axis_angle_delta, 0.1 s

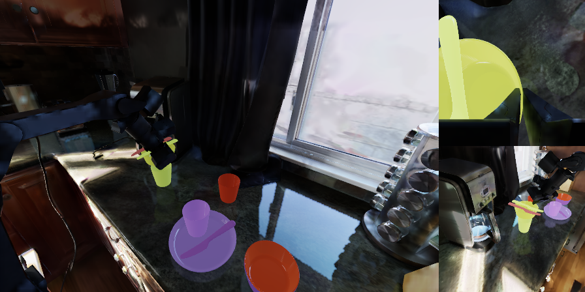R 419 91 163, 52 12 -84, -18 -95 -25, 0. Camera 139 -385 478, 68 57 -47, 65 -76 2

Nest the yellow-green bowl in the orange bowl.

position: -0.1 0.0 0.7; rotation: -0.10 -0.99 0.09 0.1; gripper: 0.0
